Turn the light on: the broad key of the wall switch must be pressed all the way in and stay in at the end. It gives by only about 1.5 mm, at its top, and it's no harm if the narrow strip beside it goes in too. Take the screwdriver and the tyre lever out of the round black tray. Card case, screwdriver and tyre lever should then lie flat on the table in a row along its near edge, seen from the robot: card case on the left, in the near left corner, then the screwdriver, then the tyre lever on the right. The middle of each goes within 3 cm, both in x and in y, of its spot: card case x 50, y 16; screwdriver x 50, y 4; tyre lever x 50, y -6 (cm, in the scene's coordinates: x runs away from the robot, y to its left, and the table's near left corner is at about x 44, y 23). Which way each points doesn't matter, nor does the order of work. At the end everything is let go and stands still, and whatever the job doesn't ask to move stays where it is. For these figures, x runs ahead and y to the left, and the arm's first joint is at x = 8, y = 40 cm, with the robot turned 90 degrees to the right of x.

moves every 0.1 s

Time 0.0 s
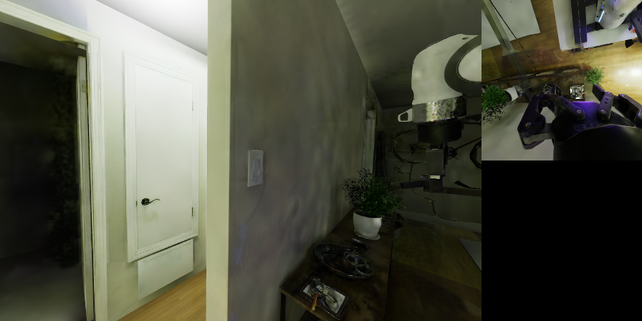C503 R634519358522597511421524443088e664460239

R486498503502498504493
R473495506504496508493
R459493508506494512483
R452491509508493514489
R450489509508493515492
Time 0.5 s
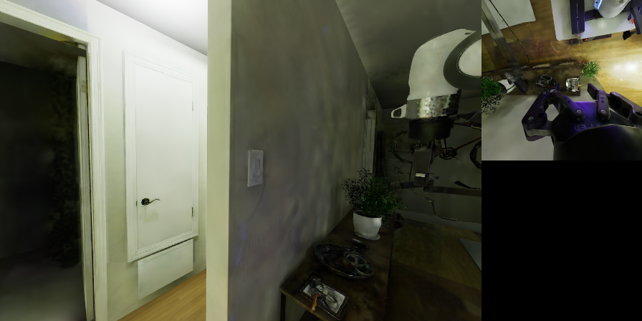C503 R623518361512598518423520440069e665460240

R449489508508493516488
R449490507508493516488
R449490507508493516491
R464494504506495512500
R465493504506495512489
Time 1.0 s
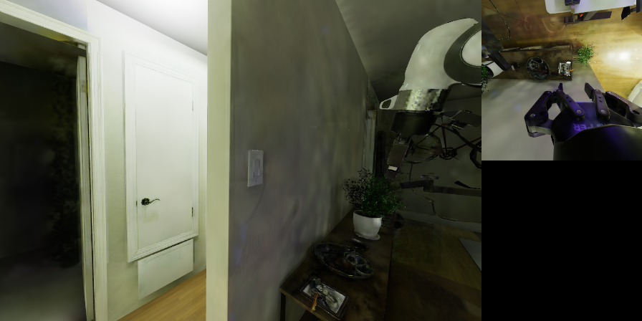C503 R606514364495596527426515435056e668460242

R462493505506494514489
R455491507507493516492
R451491507507492517488
R450490507508492517488
R450491508508491516491
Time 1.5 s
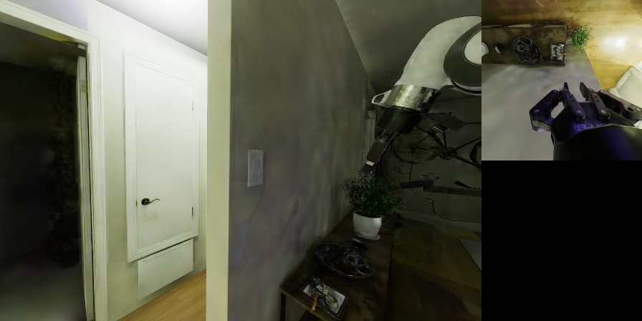C503 R590511367476590536429509430034e670461244

R465494506505493512500
R465494507505493511488
R462493509506493512488
R454491511507491514492
R465495509505493511500
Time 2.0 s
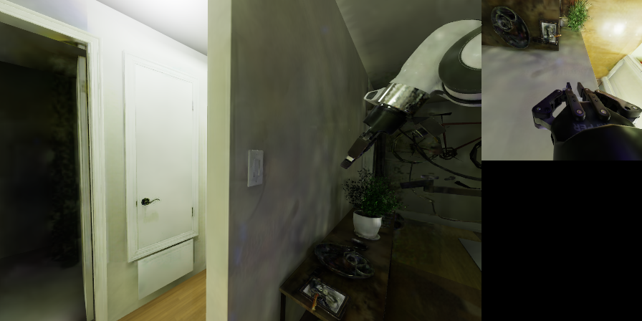C503 R575508370461583540433505426022e672460248

R464495509505493511489
R461493510507492513489
R460492510507492514489
R461494510508490516488
R464494510509490517490
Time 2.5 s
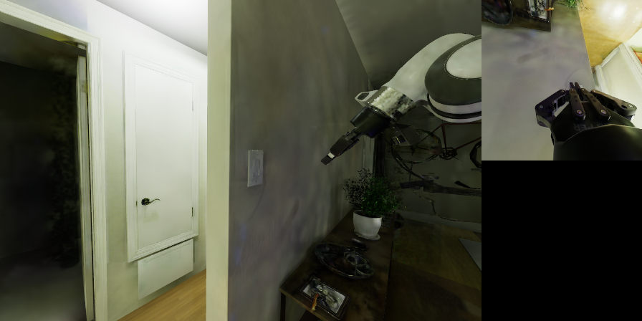C503 R561505373444571543440501420004e672458256

R461493510508491515493
R458493510507493512500
R453491511506494509500
R464493510504496505500
R465492513504497505500
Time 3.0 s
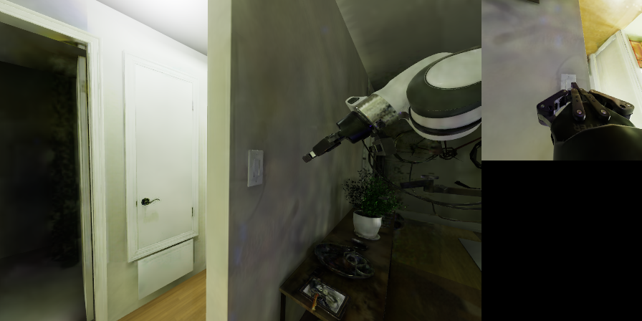C503 R547504374432560542446499416001e672457267

R466490515504498505500
R466489516504498505500
R468490515504498504500
R474491514504498503500
R478491514504498503500
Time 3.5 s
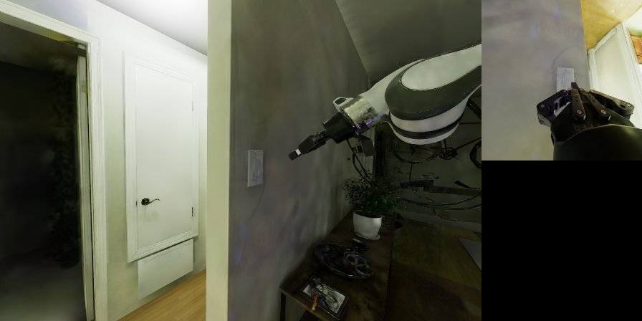C503 R538502376428555542449498414001e667455273

R482492513503498503500
R484492512503499503500
R485492510503499503500
R486492510503499502500
R486493509503499502500
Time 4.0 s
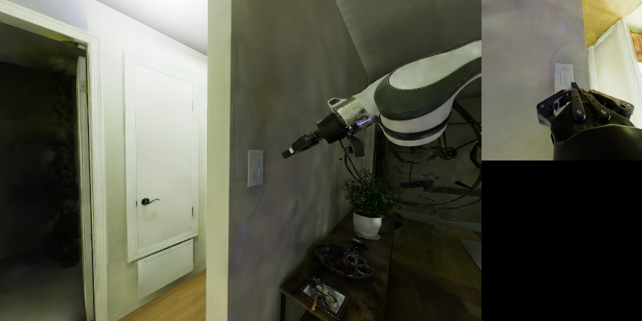C503 R533501377426552542450498413001e664454278

R487493510503499502500
R490494509503499502500
R493495509
R495495508
R496495508
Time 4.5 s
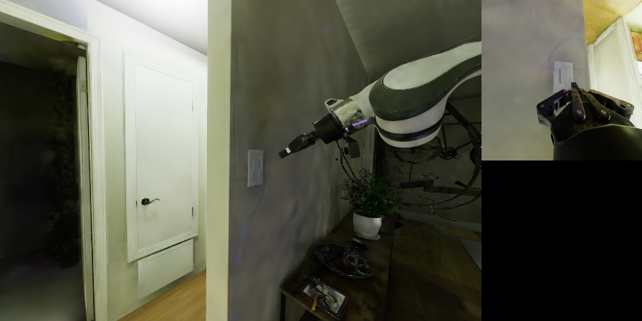C503 R531501378424551541451498413001e663454280

R497494507
R497495507
R497496506
R497498505
R498499503
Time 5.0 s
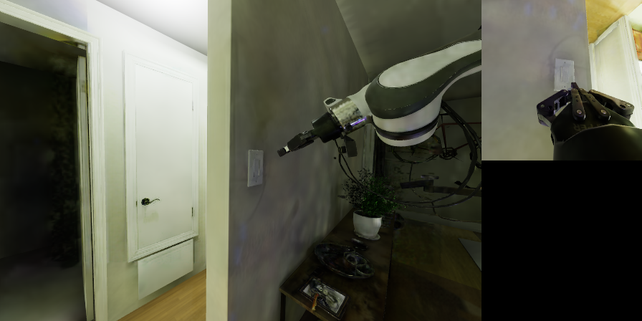C503 R530499380424550542451500413001e663454281

hold
hold
hold
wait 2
R492506504
R483512509
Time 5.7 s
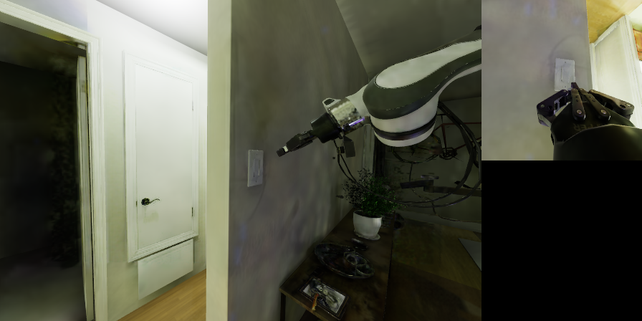C503 R530499380424550542451500413001e662454281

R474518515
R470519517
R474515515
R477511514
R481509513
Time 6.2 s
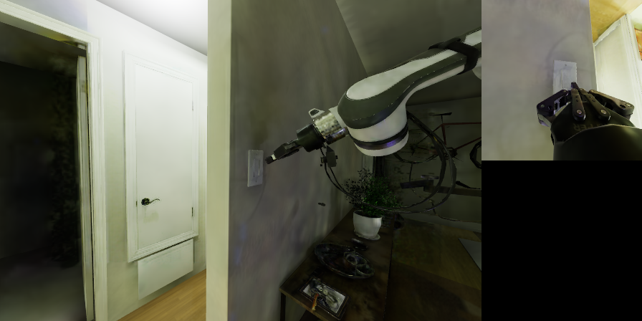C503 R521506385424550542452499413001e653454290

R484507511
R486506510
R488505508
R492504506
R494503506
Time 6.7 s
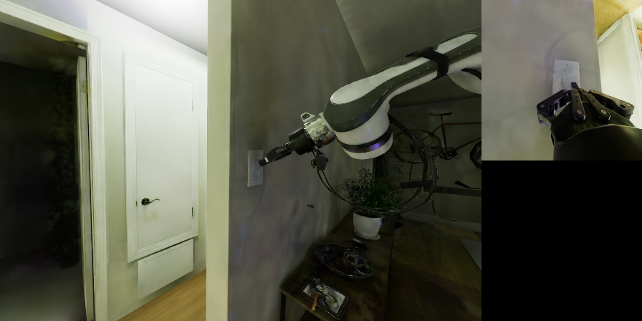C503 R516508388424550542451500413001e648455294

R494503506
R495503505
R495503505
R496502504
R496502504
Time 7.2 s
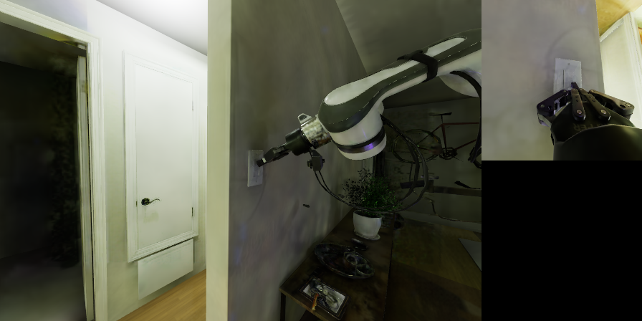C503 R515509390424549542451500413001e646455295

R496502504
R497502503
R498502501
R498502501
R498502501
R498502501
R498502501
R498502501
R498502501
R498502501
R498502501
R498502501
R498502501
R498502501
R508502492
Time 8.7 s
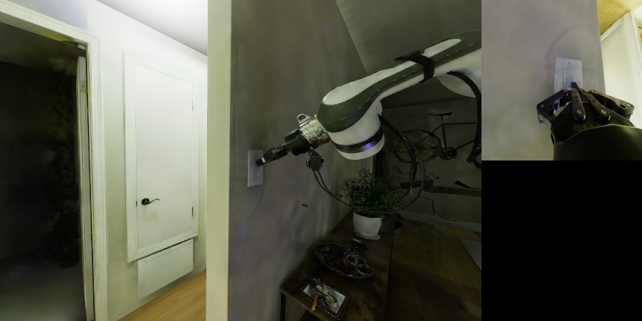C503 R514508391424549542451500413001e645455296

R517502484
R530504478499501499514
R540509474498502498500
R545512477496505497519
R547512479494507496511
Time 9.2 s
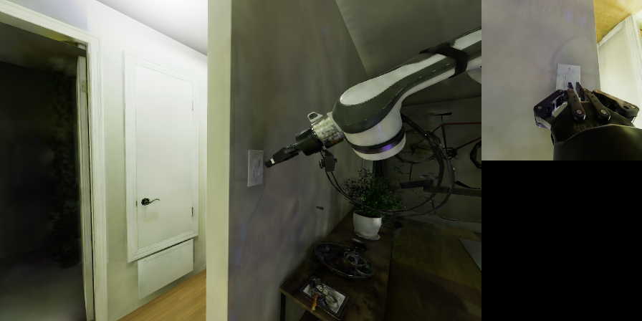C503 R523509386427551545448501415019e650453287

R546512482494508495528
R542513483494507494521
R537513484494506495519
R533511485494504495513
R524508486495502497500
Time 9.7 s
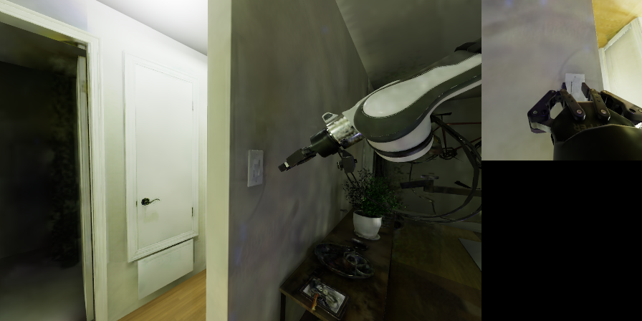C503 R535512385434556550440501420043e653452277

R521507486495502497514
R519506486496502497513
R518507486496502497510
R518507486496502497500
R518507486496501497500
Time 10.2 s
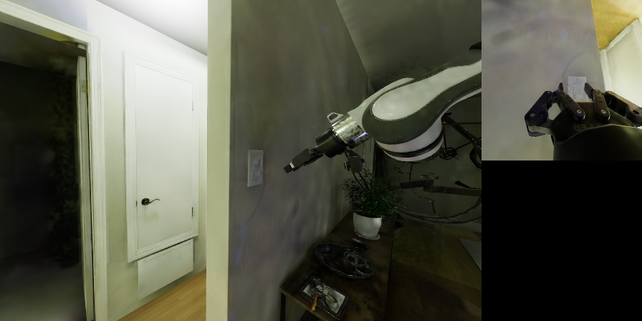C503 R540513384437558551438500422057e655452273

R518507486496501497500
R517506487496501497500
R514505487497501497500
R511505487497501498500
R509505487497500498500
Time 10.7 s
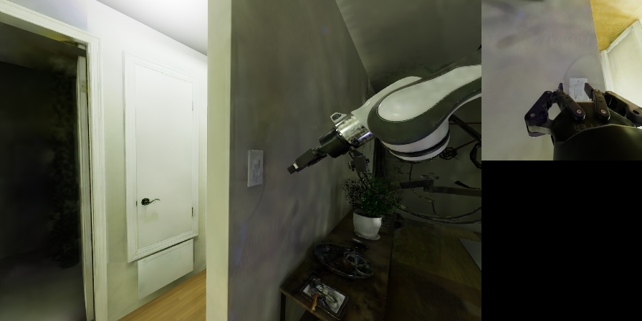C503 R542513384438559551437500423057e656452271

R508505488497500498500
R508504489497500498500
R508504489497500498500
R507503490
R505502492
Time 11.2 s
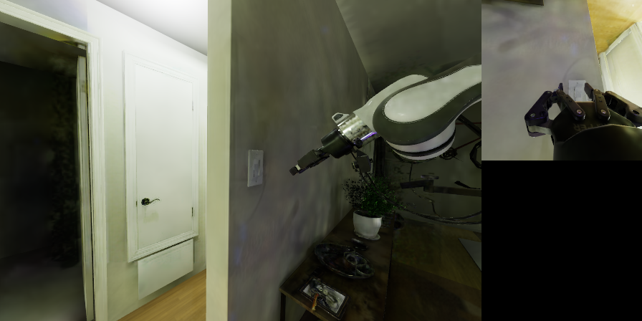C503 R544514382439561550437500423057e657452269

R503501495
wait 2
R499500502
R498500502
R498500502
R498500503
R498500503
R498500503
R498500503
R498500503
R499503504500501500500e496499503
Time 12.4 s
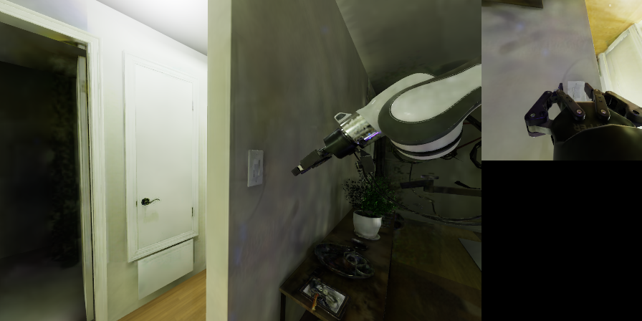C503 R545515380439562549437499423057e658452269

R500510510497503500500e491498506
R503521518492506499500e483497512
R507535528487511499500e474496519
R510549538481515499500e463496527
R514562545477519499500e453497534
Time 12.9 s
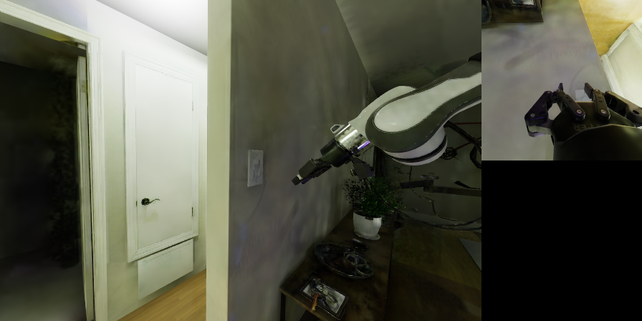C503 R548526386445569546429490430057e652452273

R517573551474523498500e443500540
R521582554473527497500e434505545
R525589556472530497500e427511549
R530594557472533497500e421518552
R536596557473536496500e418527554
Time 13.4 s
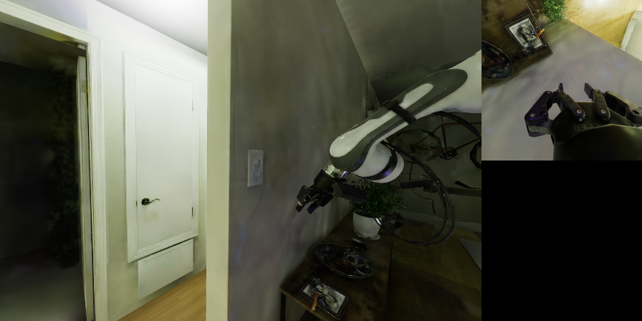C503 R559554401460584536411475461057e634453286

R539595557475537496500e415537553
R541590556479538495500e414546551
R542585555482538495500e415555548
R542580554485538494500e418564545
R541574553489536494500e422572541
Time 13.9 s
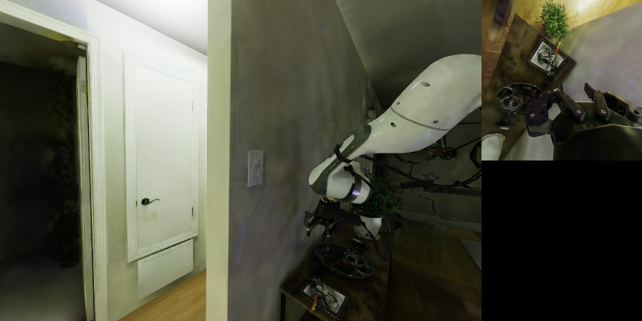C503 R580591417480596520405476520057e606469305

R538568552492534493500e428579536
R534561550495531493500e434584531
R528555548497527493500e442588526
R521550545499523493500e450589521
R515545542501520494500e458588516
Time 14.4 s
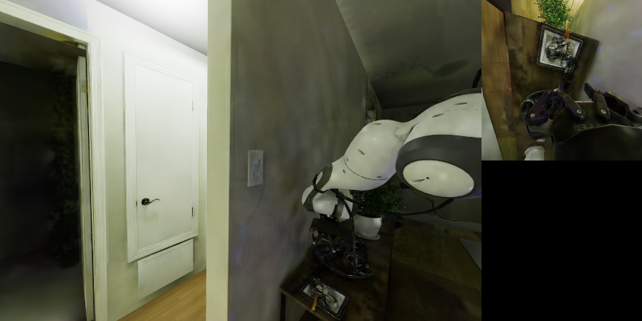C503 R595614430493599515418486555057e587494316

R509541538502517494500e466585512
R504537534502513495500e473580508
R500533529502510495500e479573505
R497528525503508496500e485565503
R495522521503506496500e490554501
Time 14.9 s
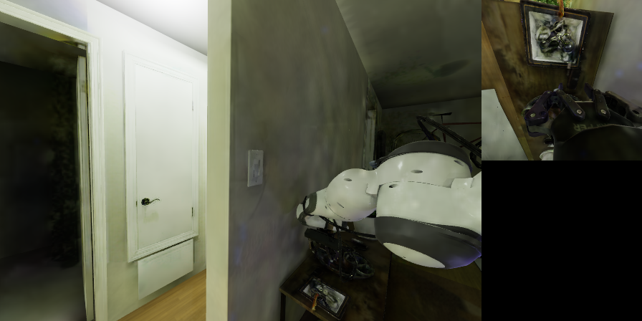C503 R598629437501599514427491568057e579518320

R494515518503504497500e493543500
R494507515503503498500e496530499
R494499513503501500500e497518499
R495493512503501501500
R495490510503501502500
